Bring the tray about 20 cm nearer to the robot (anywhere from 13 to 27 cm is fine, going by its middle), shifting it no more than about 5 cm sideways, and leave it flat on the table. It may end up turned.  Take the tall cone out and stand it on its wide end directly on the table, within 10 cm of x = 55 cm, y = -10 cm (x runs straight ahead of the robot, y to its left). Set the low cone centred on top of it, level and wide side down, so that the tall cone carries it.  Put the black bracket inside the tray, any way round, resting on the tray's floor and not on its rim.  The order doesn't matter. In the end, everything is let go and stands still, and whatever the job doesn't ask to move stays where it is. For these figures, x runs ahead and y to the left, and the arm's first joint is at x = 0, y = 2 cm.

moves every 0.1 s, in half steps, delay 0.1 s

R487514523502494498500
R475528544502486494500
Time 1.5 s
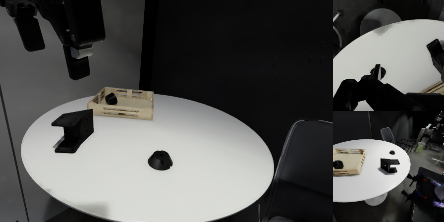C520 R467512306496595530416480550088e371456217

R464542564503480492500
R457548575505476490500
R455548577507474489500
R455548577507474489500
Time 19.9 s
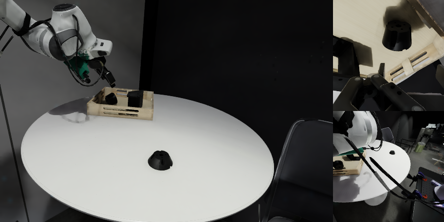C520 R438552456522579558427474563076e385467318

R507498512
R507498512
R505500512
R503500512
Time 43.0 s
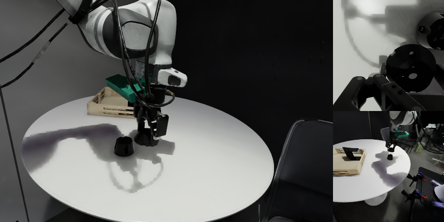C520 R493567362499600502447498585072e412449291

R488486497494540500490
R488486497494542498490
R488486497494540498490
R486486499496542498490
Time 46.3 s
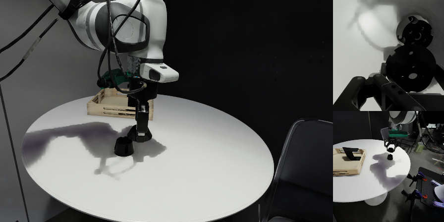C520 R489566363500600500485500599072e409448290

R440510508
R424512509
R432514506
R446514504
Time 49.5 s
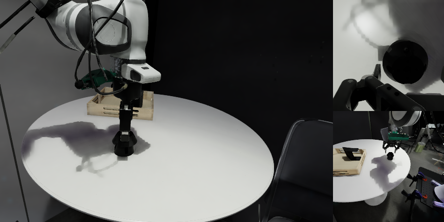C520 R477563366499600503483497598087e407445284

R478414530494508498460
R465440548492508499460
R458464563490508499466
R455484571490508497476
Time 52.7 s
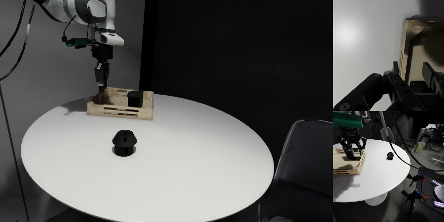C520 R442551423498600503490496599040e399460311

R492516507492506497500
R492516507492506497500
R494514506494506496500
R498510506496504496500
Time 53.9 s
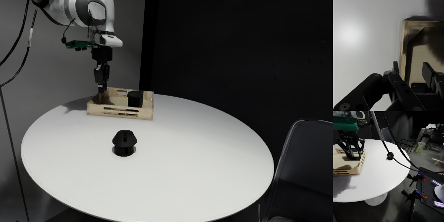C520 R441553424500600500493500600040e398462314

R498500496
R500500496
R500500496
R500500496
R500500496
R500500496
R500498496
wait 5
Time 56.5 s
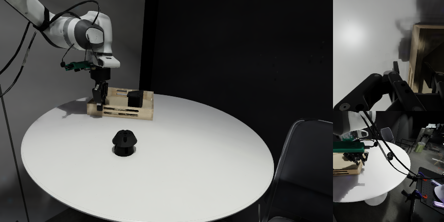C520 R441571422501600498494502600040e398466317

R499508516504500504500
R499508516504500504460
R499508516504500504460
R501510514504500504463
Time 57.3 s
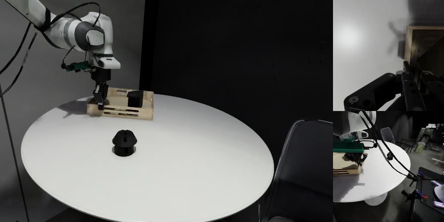C520 R440572423499600501494499600010e398466318

R502506504498498500490
R502506504
R502506504
R502506504
R502506502
R495494492
R491482483
R477480457
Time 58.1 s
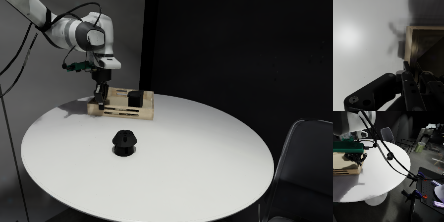C520 R440572424499600501494499600010e398465317

R465480430
R452480405
R444480387
R440480378
R440478374
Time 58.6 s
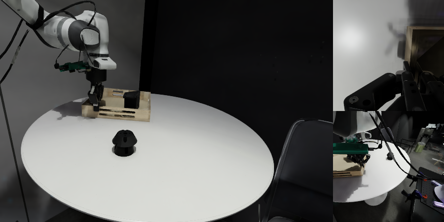C520 R435572415498600500492500600010e397460311

R441478370
R443478371
R443478371502506498490
R446478375504506498490
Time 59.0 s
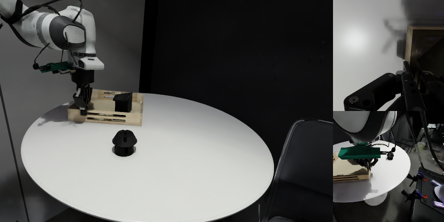C520 R428572402499600498492501600010e395453301

R448482383504506500490
R453486393504506500490
R462494410504504500490
R469500426
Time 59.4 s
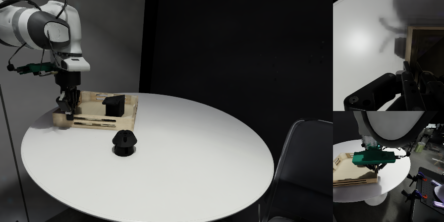C520 R423572390499600499492501600010e396447292

R476500443
R481500455
R484500463
R486500467
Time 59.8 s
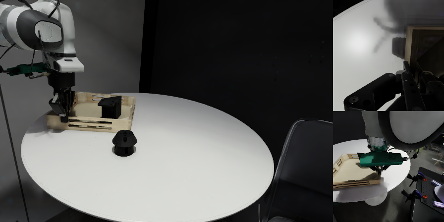C520 R421572387499600500492500600010e396445287

R488500469
R492500474
R497500484500502500528
R501500492500502500528
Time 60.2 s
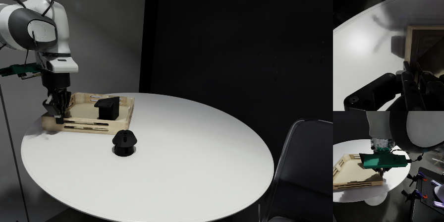C520 R419572383499600500493500600010e396444284

R504500500500502500528
R507498510500500500518
R505494514502500500508
R505494514
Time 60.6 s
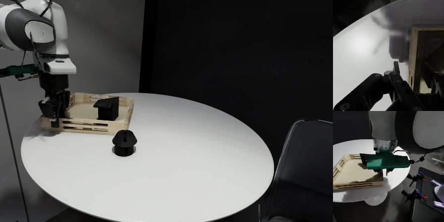C520 R419572381499600500494500600038e397444283

R503494514
R503496510
R503498508
R502502504
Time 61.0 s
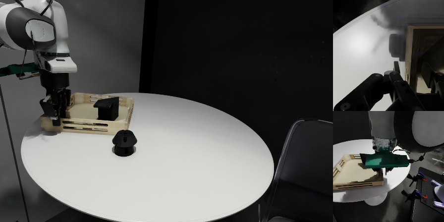C520 R420571383499600501494499600038e397444283

R502504500
R502506500
R502466500498500500540
R502426500498500500540
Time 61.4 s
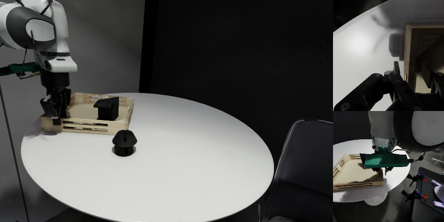C520 R420571383499600501494499600040e397444282

R502386498498500500540
R502358494498500500537
R501344488500502500528
R501342486500502500518
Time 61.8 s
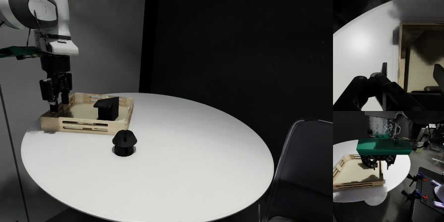C520 R420554385499600500493499600079e398443276

R501348484500502498509
R499352484
R499398486
R499442490
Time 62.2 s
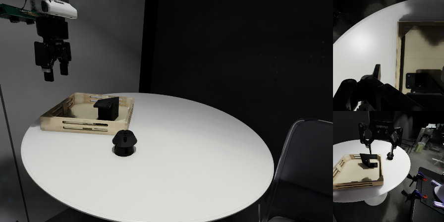C520 R420532384498600502493498600088e400441268

R499480490
R499500490496502496500
R499502492496502496500
R501502492
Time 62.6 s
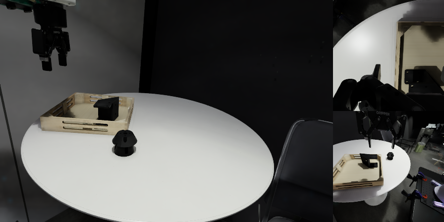C520 R420529384498600501493499600088e400441266

R502502494
hold
hold
hold
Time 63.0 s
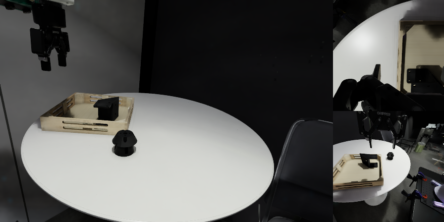C520 R420529383499600500494500600088e400441266

hold
hold
hold
hold
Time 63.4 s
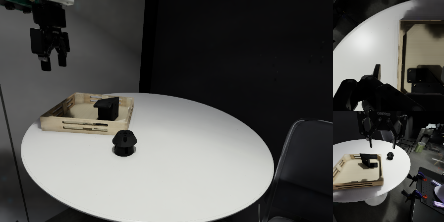C520 R420530383499600500494500600088e400441266

hold
hold
hold
hold
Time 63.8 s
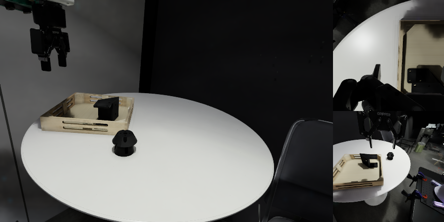C520 R420530383499600500494500600088e400441266

hold
hold
hold
hold
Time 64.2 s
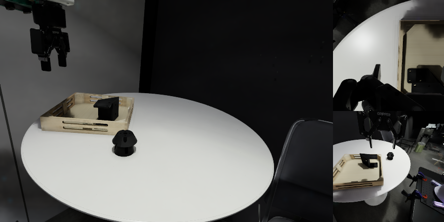C520 R420530383499600500494500600088e400441266

done
